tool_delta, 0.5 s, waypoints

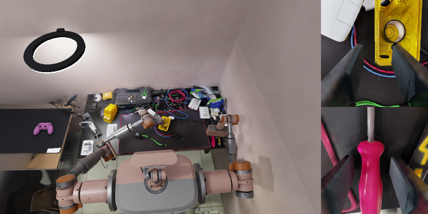R 391 1336 588, 0 100 1, 100 0 -10, 36. L -36 1256 673, 25 93 27, 94 -17 -29, 28. Camera 1353, -1 84 55, 100 1 0

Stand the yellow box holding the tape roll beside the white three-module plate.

R496494454500499499499 L500503544500501499499
